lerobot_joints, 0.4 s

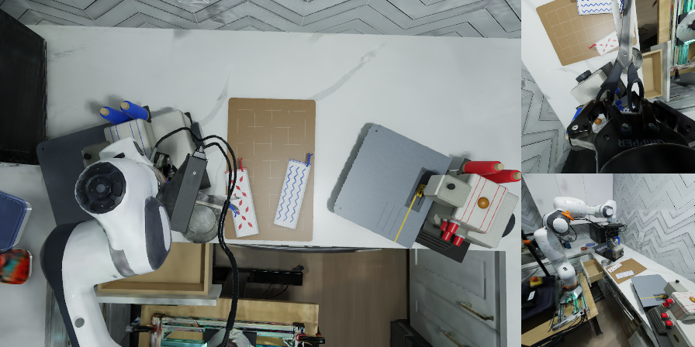R joints 15 -5 2 -99 -1 96 -61, 520 151 286, 1 0 -100, -97 22 -1, 51. Camera 536 -60 1147, 3 0 -100, 7 -100 0
{"j1.pos": 14.9, "j2.pos": -5.1, "j3.pos": 1.5, "j4.pos": -99.2, "j5.pos": -0.8, "j6.pos": 96.0, "j7.pos": -61.4, "grip.pos": 58}

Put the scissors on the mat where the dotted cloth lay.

{"j1.pos": 9.2, "j2.pos": 6.0, "j3.pos": -5.2, "j4.pos": -94.1, "j5.pos": 0.4, "j6.pos": 101.7, "j7.pos": -85.2, "grip.pos": 13}
